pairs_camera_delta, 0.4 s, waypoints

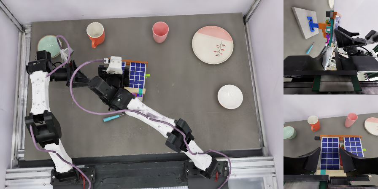R -108 -99 1292, 8 -76 65, 100 9 -1, 69. L -225 -54 1283, 93 -5 36, 34 -26 -91, 29. Camera 1441, 0 -26 -97

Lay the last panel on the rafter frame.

R: position x=-2 y=-5 z=+1 rotation rx=+0.1 ry=+0.1 rz=-0.2 grip=-41 | L: position x=+0 y=+0 z=+0 grip=+1
